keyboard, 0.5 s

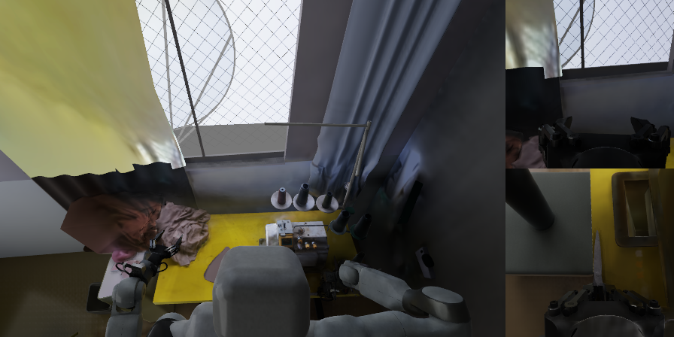R 298 1336 349, -28 96 -1, -2 1 100, 17. L -374 980 504, 23 26 94, 97 0 -24, 89. Camera 1349, -2 74 67, 100 2 0

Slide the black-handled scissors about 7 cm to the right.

R> d24 r5 s11 e12 x17
